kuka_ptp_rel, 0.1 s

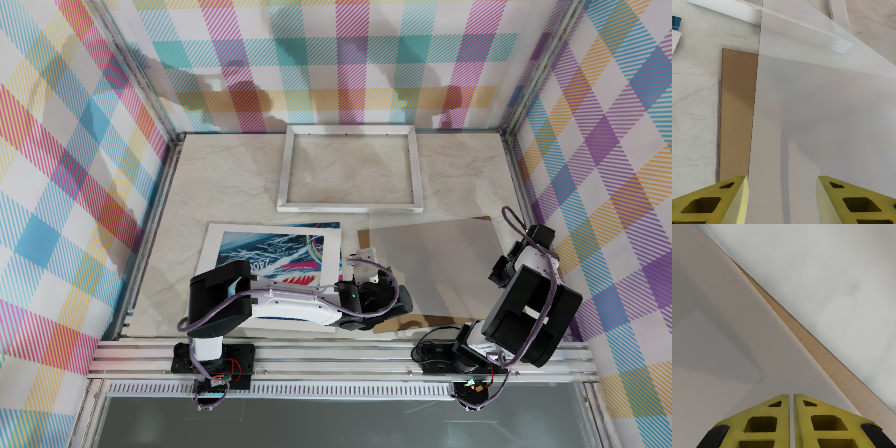R joints -34 78 35 -35 4 5, 186 -450 22, 12 -18 -98, -64 -77 6, 0. L joints -81 108 69 -19 -48 -77, 190 -98 106, 79 -23 -57, 0 -93 37, 34. Camera -167 -23 960, 50 3 -86, 0 -100 -3

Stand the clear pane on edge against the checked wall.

R: PTP_REL {A1 -0.80, A2 0.18, A3 0.71, A4 0.44, A5 -0.25, A6 -0.74}
L: PTP_REL {A1 -0.13, A2 -0.34, A3 1.31, A4 0.33, A5 -0.16, A6 -0.53}
L: GRIP(33.3)
